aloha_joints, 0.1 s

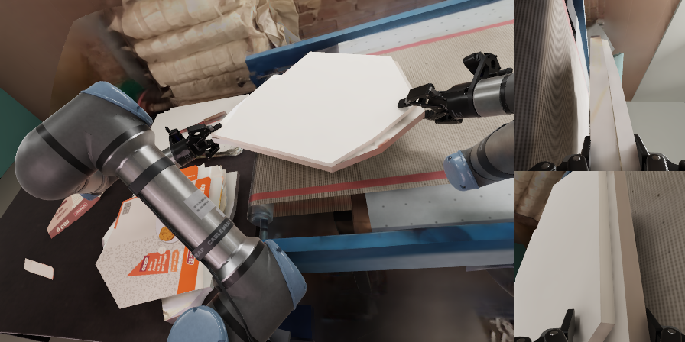R joints -66 -130 -113 28 124 49, 625 -7 299, 40 79 -47, 11 -55 -83, 63. L joints -32 -138 -82 -140 22 90, 597 543 297, 60 -80 0, 0 0 100, 39. Camera -7 5 899, 53 44 -73, 26 -90 -35
[-0.553, -2.400, -1.439, -2.442, 0.377, 1.563, 0.45, -1.146, -2.263, -1.972, 0.493, 2.161, 0.847, 0.72]

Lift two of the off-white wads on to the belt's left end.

[-0.600, -2.417, -1.408, -2.455, 0.356, 1.563, 0.00, -1.172, -2.259, -1.981, 0.491, 2.160, 0.839, 0.29]
